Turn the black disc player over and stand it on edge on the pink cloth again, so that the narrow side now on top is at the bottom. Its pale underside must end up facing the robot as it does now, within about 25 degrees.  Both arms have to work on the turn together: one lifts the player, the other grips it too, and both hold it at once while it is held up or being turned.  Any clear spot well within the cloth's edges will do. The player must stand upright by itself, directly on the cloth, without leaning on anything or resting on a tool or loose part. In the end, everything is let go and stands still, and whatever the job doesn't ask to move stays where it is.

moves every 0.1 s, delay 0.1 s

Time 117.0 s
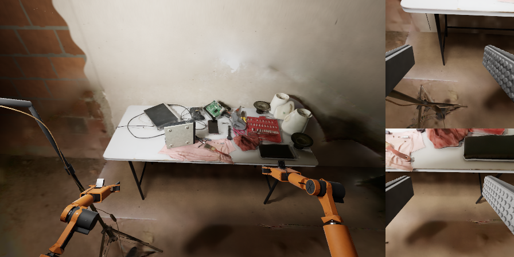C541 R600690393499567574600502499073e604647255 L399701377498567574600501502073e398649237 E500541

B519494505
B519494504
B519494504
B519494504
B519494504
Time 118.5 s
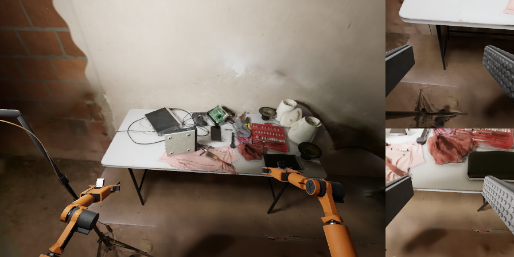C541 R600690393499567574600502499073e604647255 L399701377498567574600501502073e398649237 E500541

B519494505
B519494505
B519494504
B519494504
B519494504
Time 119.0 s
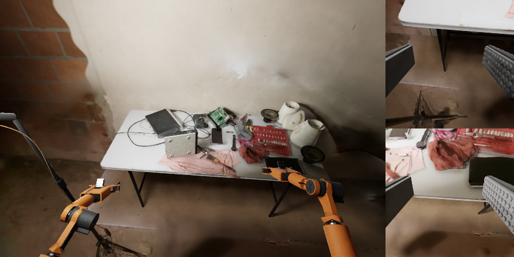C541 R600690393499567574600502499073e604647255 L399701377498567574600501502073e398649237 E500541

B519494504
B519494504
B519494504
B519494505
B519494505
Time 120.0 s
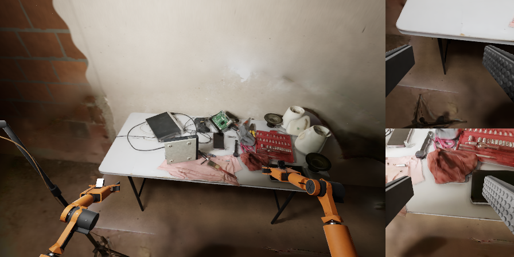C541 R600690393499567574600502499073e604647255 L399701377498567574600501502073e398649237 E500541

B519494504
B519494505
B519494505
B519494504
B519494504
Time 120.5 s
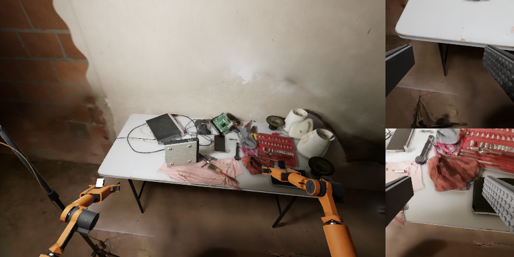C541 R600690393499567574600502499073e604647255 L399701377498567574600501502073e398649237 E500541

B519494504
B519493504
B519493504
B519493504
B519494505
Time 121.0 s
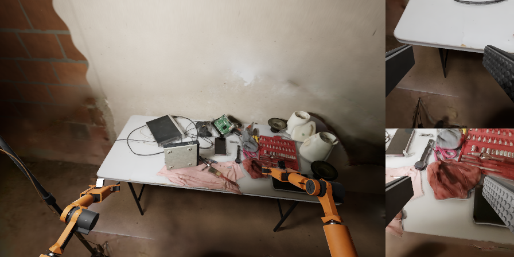C541 R600690393499567574600502499073e604647255 L399701377498567574600501502073e398649237 E500541

B519494505
B519494504
B519494504
B519494504
B518494504
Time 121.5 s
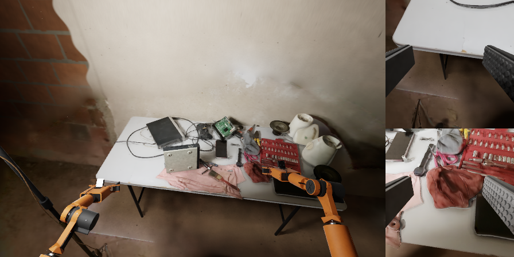C541 R600690393499567574600502499073e604647255 L399701377498567574600501502073e398649237 E500541

B518494504
B518494505
B519494505
B519493504
B519493504
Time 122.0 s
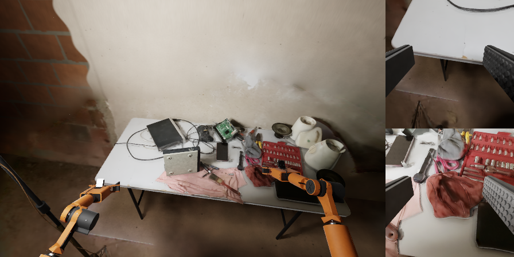C541 R600690393499567574600502499073e604647255 L399701377498567574600501502073e398649237 E500541

B519493504
B519494504
B519494504
B519494505
B519494505
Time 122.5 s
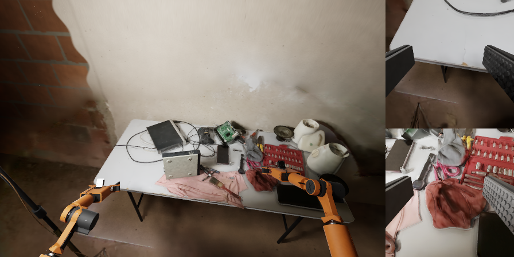C541 R600690393499567574600502499073e604647255 L399701377498567574600501502073e398649237 E500541

B519494504
B519494504
B519494504
B519493504
B519493504
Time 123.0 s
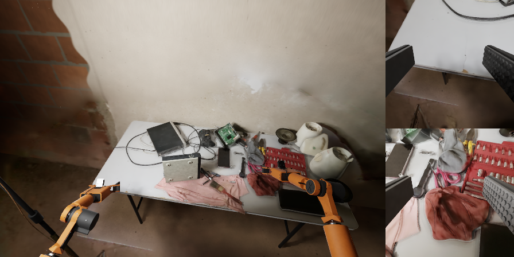C541 R600690393499567574600502499073e604647255 L399701377498567574600501502073e398649237 E500541

B519493504
B519494504
B519494505
B519494505
B518494504
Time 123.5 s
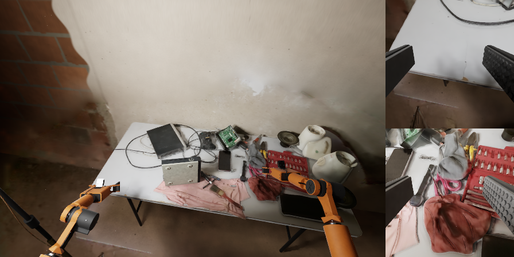C541 R600690393499567574600502499073e604647255 L399701377498567574600501502073e398649237 E500541

B518494504
B518494504
B519494504
B519493505
B519493505
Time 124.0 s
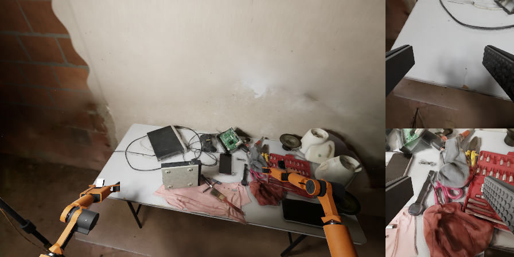C541 R600690393499567574600502499073e604647255 L399701377498567574600501502073e398649237 E500541

B519493504
B519494504
B519494504
B519494504
B519494504
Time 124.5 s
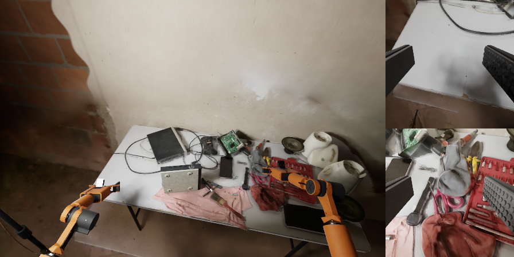C541 R600690393499567574600502499073e604647255 L399701377498567574600501502073e398649237 E500541

B519494504
B519494504
B519494505
B519493505
B519493504
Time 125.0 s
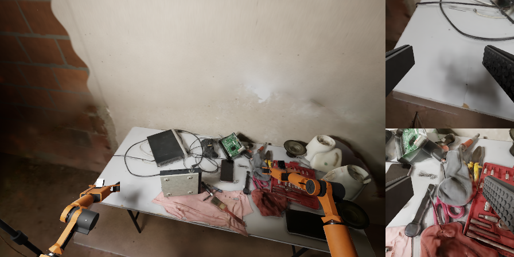C541 R600690393499567574600502499073e604647255 L399701377498567574600501502073e398649237 E500541

B518493504
B518494504
B518494504
B519494505
B519494505
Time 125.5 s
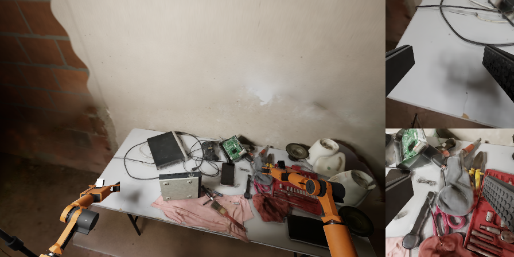C541 R600690393499567574600502499073e604647255 L399701377498567574600501502073e398649237 E500541

B519494504
B519494504
B519493504
B519493504
B519493504
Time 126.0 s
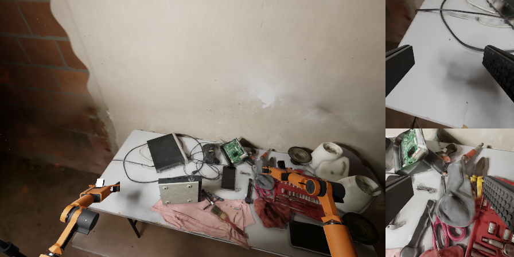C541 R600690393499567574600502499073e604647255 L399701377498567574600501502073e398649237 E500541

B519494504
B519494505
B518494504
B518494504
B514495503
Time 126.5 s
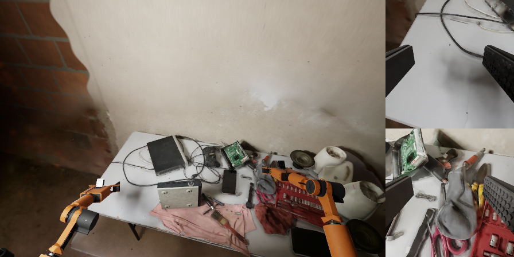C541 R600690393499567574600502499073e604647255 L399701377498567574600501502073e398649237 E500541

B509496502
B505497502
hold
hold
hold
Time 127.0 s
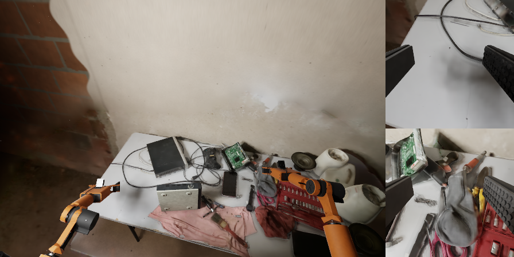C541 R600690393499567574600502499073e604647255 L399701377498567574600501502073e397649238 E500541

hold
L503494500499503501500
L506489499497506503500
L512481498495511505500
L518476498493514506500
L526471497492517507500
L534469496491520508500
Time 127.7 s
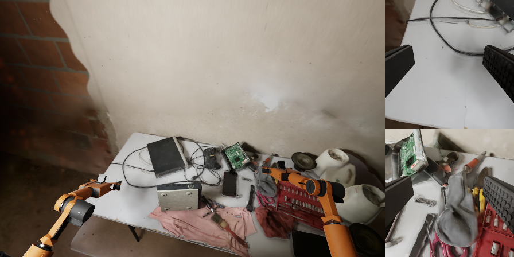C541 R600690393499567574600502499073e604647255 L405693375504574568598509484073e388647245 E500541

L540471495491520509500
L544473495491520509500
L548477494491520508500
L550478494491520508500
L553481493490520509500
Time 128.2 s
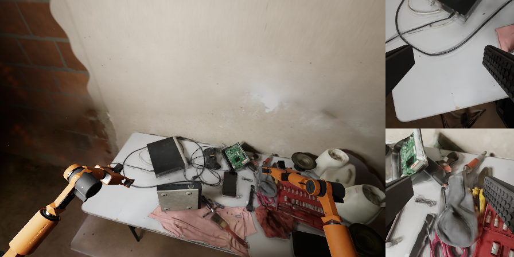C541 R600690393499567574600502499073e604647255 L428680372514586550583517447073e383640268 E500541

L555483494490520509500
L555486494491521508500
L555489493491521508500
L553493493491520508500
L552494494491520508500
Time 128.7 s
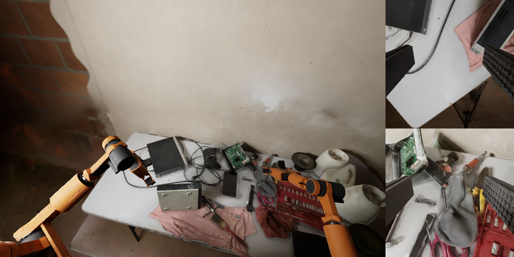C541 R600690393499567574600501499073e604647255 L456674368514595527554516417073e398629294 E500541

L549498493491520509500
L547500494491520509500
L538503495491518508500
L531504496492516506500
L522504497494512505500
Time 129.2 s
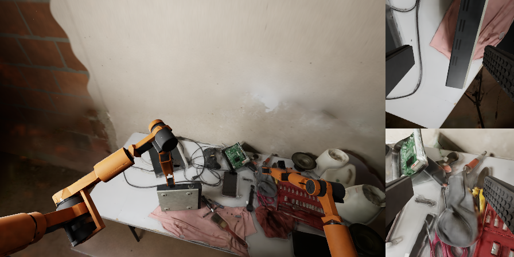C541 R600690393499567574600501499073e604647255 L479675364504600506519505402073e419614309 E500541

L516504498496508504500
L510503499498505502500e510487507
L505501500499503501500e503491506
hold
hold
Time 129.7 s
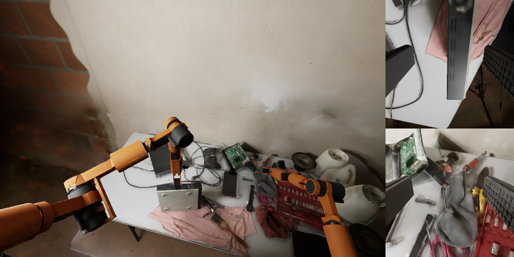C541 R600690393499567574600501499073e604647255 L484677364500600501508501400073e428607313 E500541

hold
hold
L502509495500501500490
L504518491500501500490
L503530490500501500493
L503538491
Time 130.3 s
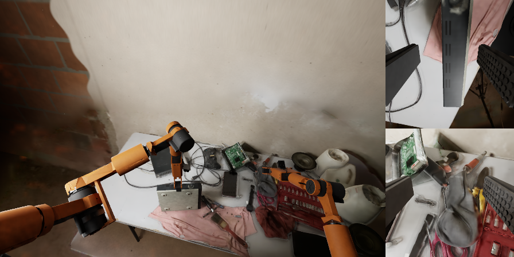C541 R600690393499567574600501499073e604647255 L486682362500600501506501400063e428609312 E500541

L501535494
L500528498
L500517499
L501509500
L500504500
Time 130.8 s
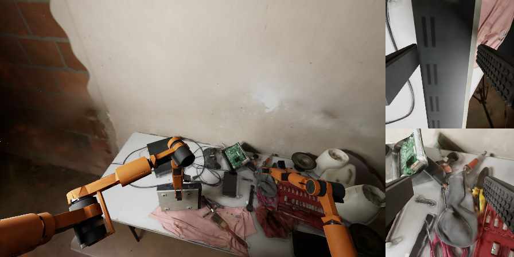C541 R600690393499567574600501499073e604647255 L486696360499600501506501400062e428614308 E500541

hold
Le504502497
Le504502497
hold
hold
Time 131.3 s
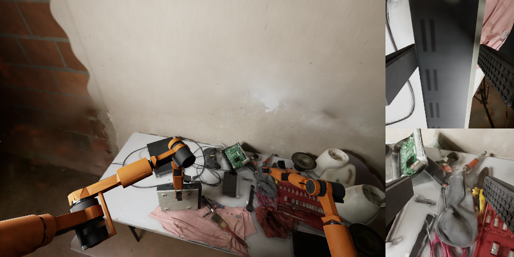C541 R600690393499567574600501499073e604647255 L486697360499600501506501400062e429614307 E500541

hold
L500500500500500500460
L500500500500500500460
L500500500500501500460
L500501501500500500466
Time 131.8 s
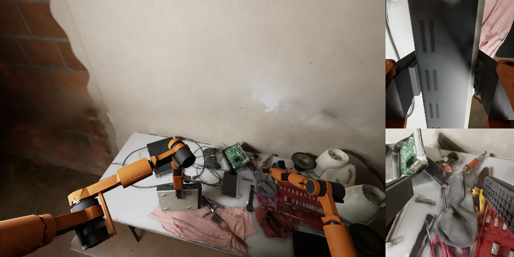C541 R600690393499567574600501499073e604647255 L486697360499600501506501400034e429614307 E500541

L500500500500500500466
L500500500500500500466
hold
R495500500500496500500 L500496500
R490500500500493500500 L500492500
R483500499502488500500 L500486500
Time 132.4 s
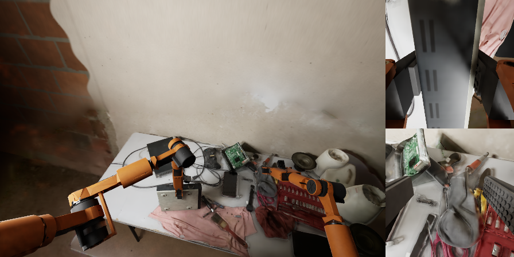C541 R598689393497567574600502503073e606647255 L486697359499600500505501400034e429614307 E500541

R475500497503483500500 L501480500
R470499494504480501500 L501476500
R465499491505478502500 L500474500
R462498487507478503500 L499473500500501495490
R462497483508479504500 L498473499500503490490
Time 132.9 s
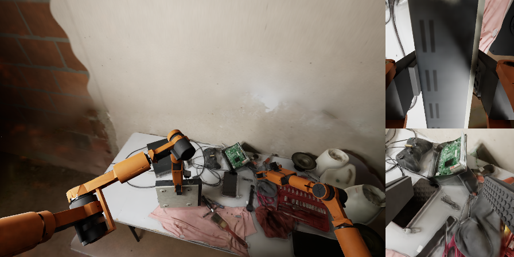C541 R582688390469560574592501538073e617645253 L486685359501600500505500400034e427613309 E500541

R460497479508479506500 L497474498500503487490
R460496476508479507500 L496475497500503485490
R460495472508480509500 L496477496500504483490
R459494469508481510500 L496478495500504482490
R460493465509482512500 L497480493499504480490
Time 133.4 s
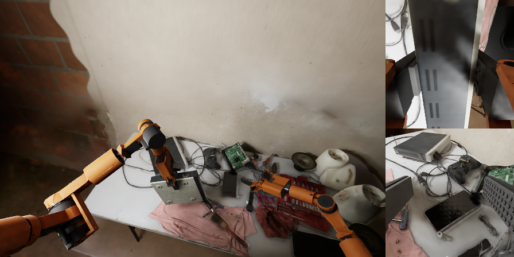C541 R561685378436544563570499571073e622645248 L484672357527596499498500400034e411618306 E500541

R460491462509482513500 L498482492498504479490e465513486
R463489459508483515500 L500483490498505478490e468514483
R465488458508484516500 L500484489498505477490
R470488457508486517500 L502488486496505477490
R473487457507487518500 L504490485496505477490
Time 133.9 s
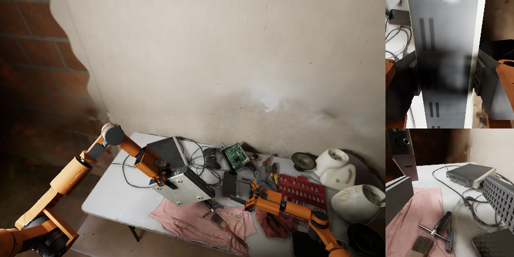C541 R541681356411515543543499590073e614647246 L484663352562578492488500401034e396626297 E500541

R477486459506489518500 L507492483495505476490
R481486461506491518500 L509494481495505476490
R486487466505493517500 L510496481495504479490
R490488472504495515500 L510497483495503482490
R493491480503497512500 L509498486495503486490
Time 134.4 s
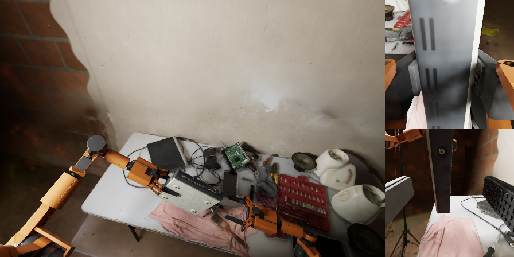C541 R532675335405482527527500596073e605648249 L488661343586547480478500402034e393633287 E500541

R496494485502499509500 L508498489496502489490
R498496491501500505500 L505498493498501493490
R499498495501500503500 L503499495499501496490
L502499498
L501498500
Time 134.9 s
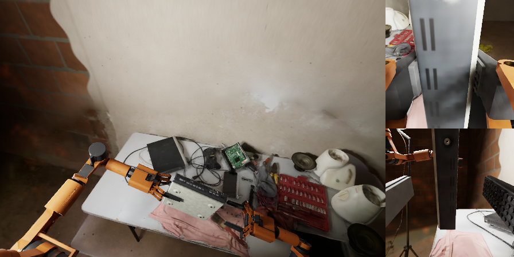C541 R530673329408470524525500597073e601648251 L491661339591533476475499403034e396635284 E500541

L500498500
L501498500
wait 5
R490497503500500500491
R480495504500500500491
R469492506500500500492
R462488509
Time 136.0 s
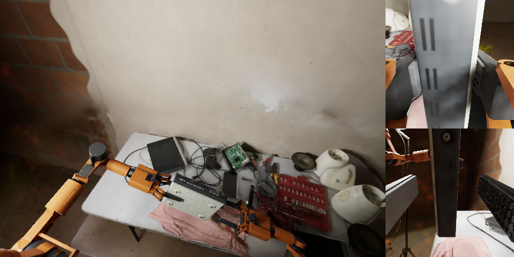C541 R525671331408469524526500597064e598649251 L491660338591533476475499403034e396635284 E500541

R466489508
R473491507
R483494505
R491497502
R496499501
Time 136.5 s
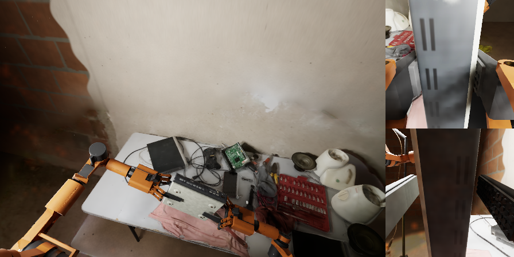C541 R511666333408469524526500597063e591649250 L491660338591533476475499403034e396635284 E500541

hold
hold
hold
R500500500500500500460
R500500500500500500460
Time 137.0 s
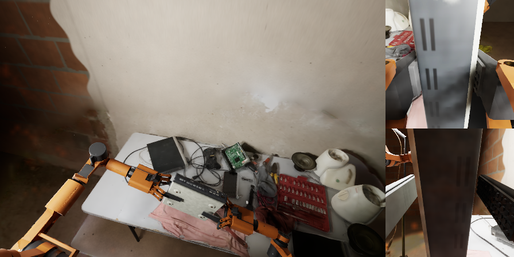C541 R510666334408469524526500597058e590649250 L491660338591533476475499403034e396635284 E500541

R500500500500500500460
R500500500500500500465
R500500500500500500466
R500500500500500500466
R500499500499500497466 L499501500499500496490
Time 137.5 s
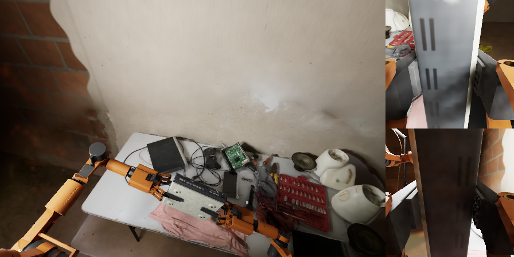C541 R510666334408469524525500597034e591649249 L491660338591533476475499403034e396635285 E500541

R501498500498500493490 L499503500498500492490
R502496499497500488490 L499505500496500488490
R502495499496500484490 L500505500495500485490
R502495499496500483490 L500504500495500483490
R502495499496500483490 L500505501495500483490
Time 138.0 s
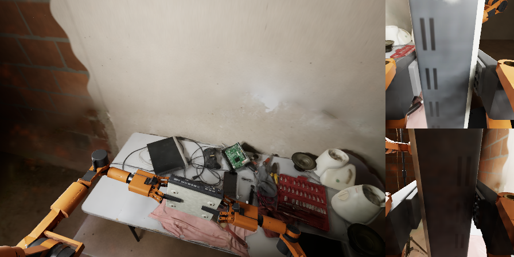C541 R511664334404489525525500597034e597650241 L491663339596512475475499403034e399634286 E500541

R502496500497500487490 L500502501496500487490
R501497499498500491490 L501500501498500491490
R500498500500500496490 L500500501499500496490
hold
hold
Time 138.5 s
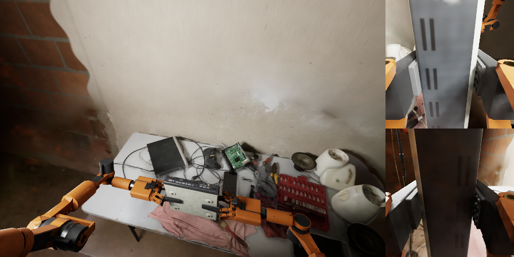C541 R511662334403507525525500597034e604649237 L491664339597495475475500403034e404628295 E500541

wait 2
L500500499500500500539
L500500500500500500539
R500500499499500496490 L492499502500500501535
R500499500498500493490 L484500503501500504517
R500500501497500488490 L475498506502500506500
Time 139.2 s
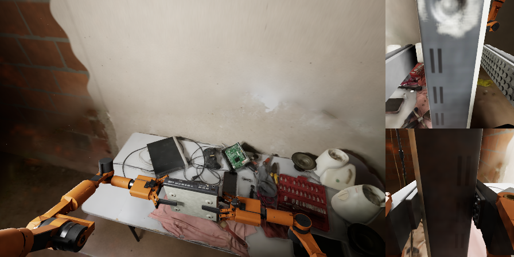C541 R511663333404511525525500597034e605649238 L490662340597495475475500403070e402628295 E500541

R499500501496500485490 L469498507502500507500
R498500501496500481490 L466498509502500507500
R497501502496500478490 L465497509503500507500
R496502503497499477490 L469498507502500507500
R496502504496499477490 L475499506502500506500
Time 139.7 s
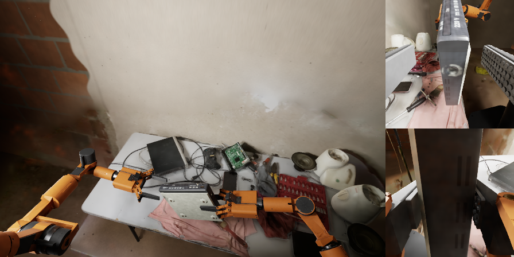C541 R510664333413544522525502597034e612647247 L473660344597507475475500403071e392628293 E500541

R495503504496500477490 L481499505501500504500
R493503505496499478490 L485499504501500503500
R491504505496499478490 L491500502
R490505506496499478490 L495500501501500502500
R489507505495498478490 L497500500
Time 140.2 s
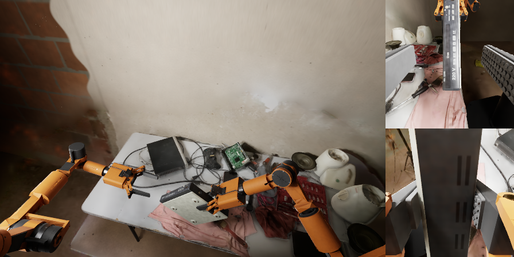C541 R507668334439578515524501597034e603642273 L465659346596513475475500403071e387626294 E500541

R488509505495498478490
R488512505495498478490
R487515505495498478490
R487520505496499477490
R486522504496499478490
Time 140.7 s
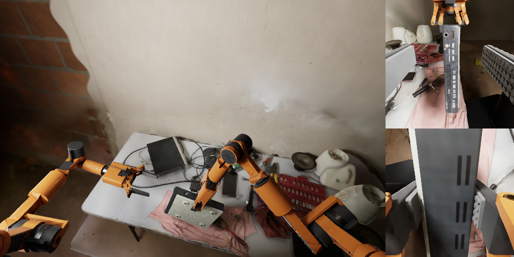C541 R502676336476597504522501598034e580630294 L465659346596514475475501403071e386626293 E500541

R488527503496499482490
R490531502497499486490
R495529501499500492490
R498524501
R500517500
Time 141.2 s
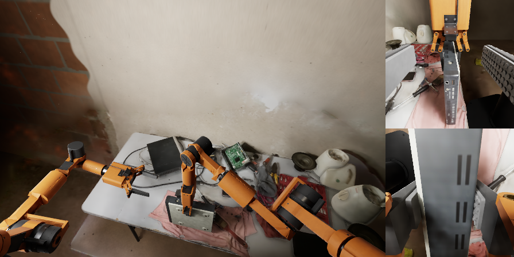C541 R498690337500600499521501598034e562621298 L465659346596514475475501403071e386626293 E500541

R500510500
R500504501
hold
hold
hold
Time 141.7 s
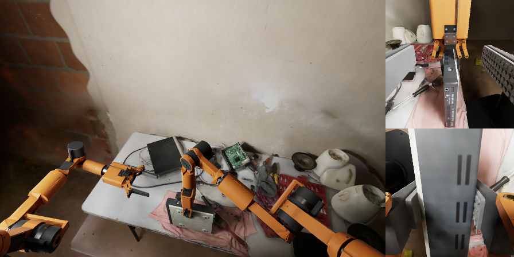C541 R498694337501600500522500598034e562622297 L465659346596514475475501403071e386626293 E500541

R500502500
R500504500
R500504500
R500504500
R500505500
R500504500
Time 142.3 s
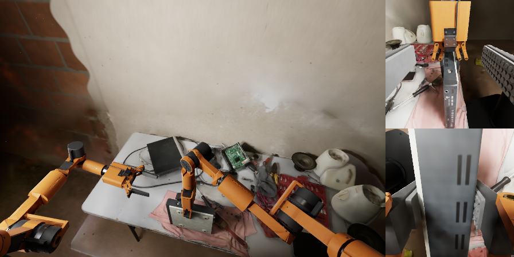C541 R498696337501600500522500598034e562622297 L465659346596514475475501403071e386626293 E500541

R500504500
R500504500
R500500500
R500500500
hold
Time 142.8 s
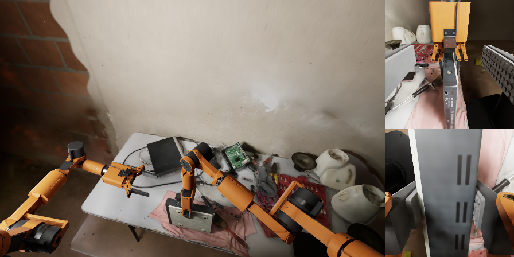C541 R497696338500600500521500598034e562622297 L465659346596514475475501403071e386626293 E500541

hold
R500500500500500500539
R500500500500500500539
R500500500500500500536
R500500500500500500518
R501488500
R501475500
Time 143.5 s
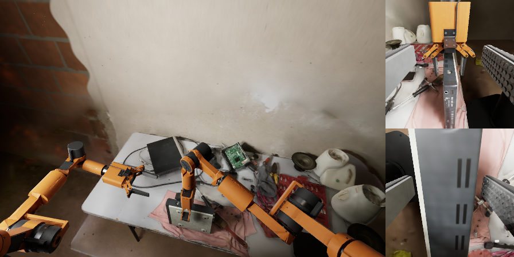C541 R497696337500600500521500598071e562622297 L465659346596514475475501403071e386626293 E500541

R504459499
R508447499
R512451498
R515460498
R513474498
